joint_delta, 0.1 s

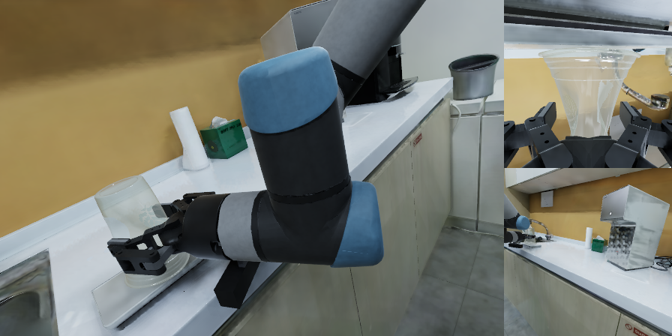R joints -155 -68 113 -45 -270 0, 557 412 92, 91 43 0, -43 91 0, 75. Camera 199 468 239, 75 -58 -33, -66 -70 -27

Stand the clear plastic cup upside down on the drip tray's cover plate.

R500461552487500500510
